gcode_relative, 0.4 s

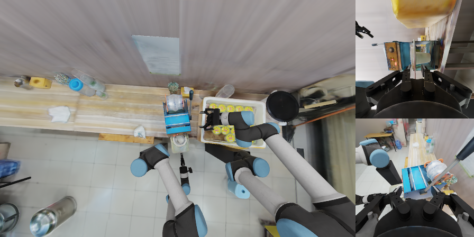R 316 -12 530, 6 74 -67, 99 -10 -2, 85. L 14 107 161, 99 11 -1, -1 4 -100, 30. Camera 215 137 1280, 15 1 -99, 0 -100 -1

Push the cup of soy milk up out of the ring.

T1 G91 G1 X-17.5 Y3.0 Z-12.5 A-0.5 B-0.2 C-2.7 S84.6
T2 G91 G1 X3.0 Y3.7 Z-13.9 A8.0 B0.0 C-2.0 S30.0
